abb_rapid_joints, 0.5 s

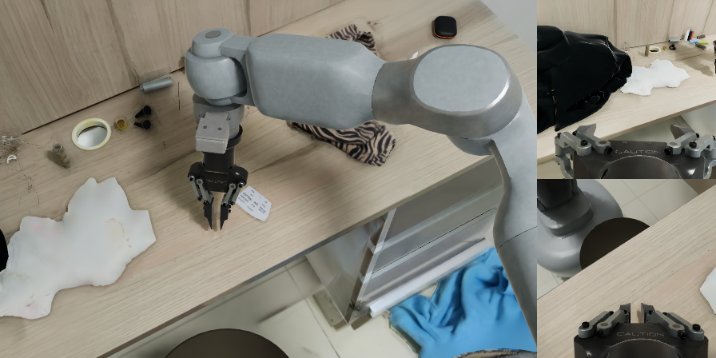R joints 34 74 -87 53 35 26 -78, 530 -43 32, -30 25 -92, 60 80 2, 15. L joints 138 -49 -111 -122 -58 29 47, 296 440 204, 74 -33 -59, -40 -92 2, 101. Camera 85 102 977, 44 -24 -87, -48 -88 0
T_ROB_R: MoveAbsJ [34.3,74.4,-87.0,52.9,35.1,26.1,-77.7], vmax, fine, tool0;
T_ROB_R: g_MoveTo 14.9;
T_ROB_L: MoveAbsJ [138.1,-48.8,-111.3,-122.1,-58.3,29.2,46.6], vmax, fine, tool0;
T_ROB_L: g_MoveTo 101.0;

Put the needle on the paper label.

T_ROB_R: MoveAbsJ [36.9,67.6,-89.2,62.5,40.3,7.0,-67.4], vmax, fine, tool0;
T_ROB_R: g_MoveTo 13.9;
